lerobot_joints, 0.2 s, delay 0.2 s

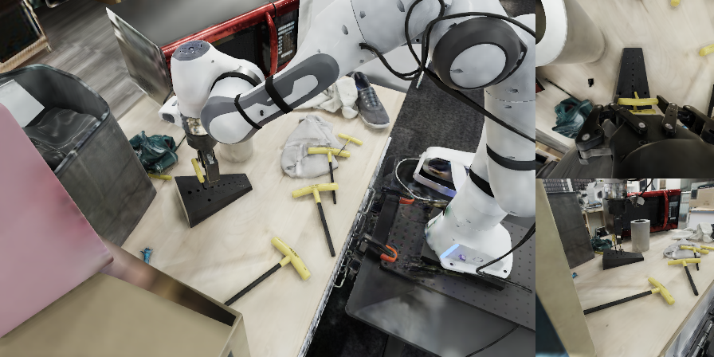R joints 12 25 5 -101 -1 127 -32, 635 193 104, 2 3 -100, -74 67 1, 79. Camera 246 659 824, 26 -56 -79, -90 -43 0
{"j1.pos": 12.3, "j2.pos": 25.2, "j3.pos": 4.7, "j4.pos": -100.5, "j5.pos": -0.7, "j6.pos": 126.7, "j7.pos": -31.9, "grip.pos": 95}

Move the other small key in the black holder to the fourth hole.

{"j1.pos": 12.4, "j2.pos": 26.2, "j3.pos": 4.6, "j4.pos": -99.3, "j5.pos": -0.9, "j6.pos": 126.5, "j7.pos": -31.8, "grip.pos": 82}
